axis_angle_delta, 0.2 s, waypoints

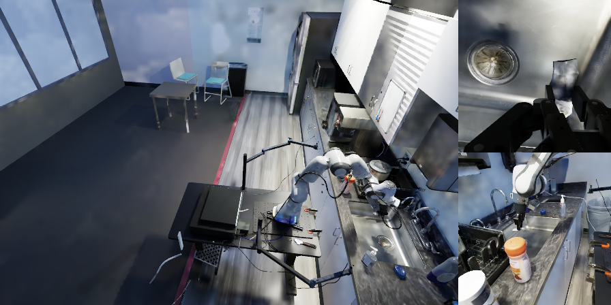R 635 10 69, 20 9 -98, -15 99 6, 26. Camera -367 -1227 1500, -9 79 -61, 99 12 0

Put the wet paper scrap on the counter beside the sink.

position: -2.7 -5.7 2.6; rotation: 0.27 0.28 -0.92 6.9; gripper: 0.0
